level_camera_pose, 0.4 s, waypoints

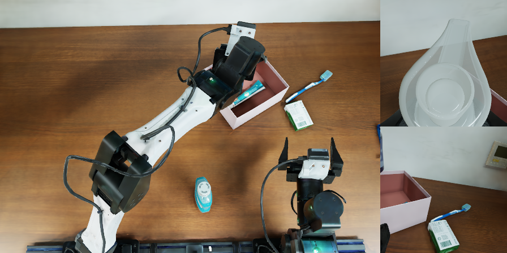R 280 727 249, 13 5 99, 96 -24 -11, 98. L 118 686 491, 20 50 84, 98 -3 -22, 42. Camera 920, -1 93 37, 100 1 0
R570682312513505599596476489098 L530671373520550584598497478042

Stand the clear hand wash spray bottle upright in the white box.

L538681379537549579592496460030
